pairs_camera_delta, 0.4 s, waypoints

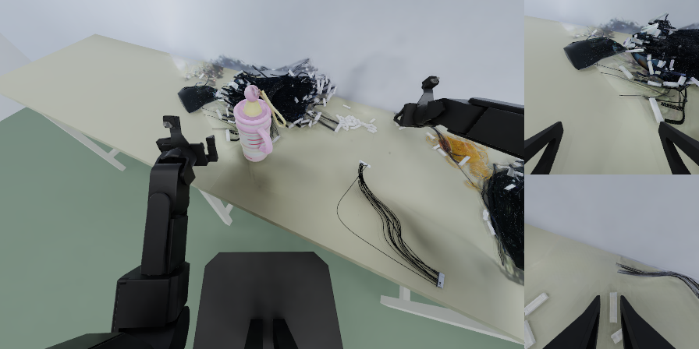R 493 -201 596, 5 -21 98, 100 7 -3, 21. L -196 -105 495, 1 -65 76, 100 -1 -2, 99. Base. Camera 437, 0 -50 -86

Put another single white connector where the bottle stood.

R: position x=+1 y=+4 z=+6 rotation rx=+0.0 ry=+0.2 rz=+0.0 | base forward=+0 left=+0 turn_left=+0.0
